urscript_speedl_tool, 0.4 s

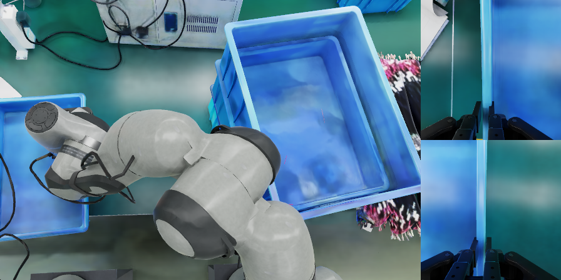R -283 1047 241, 0 100 0, 99 0 12, 13. L -554 1051 212, 0 100 -1, 99 0 12, 13. Camera 1167, 9 96 28, 100 -9 0

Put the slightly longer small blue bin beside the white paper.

speedl(in_tool([-0.001, 0.001, 0.047, 0.00, 0.00, 0.00]), a=5) # right
rq_move(255) # right
speedl(in_tool([-0.002, 0.001, 0.047, 0.00, 0.00, 0.00]), a=5) # left
rq_move(255) # left
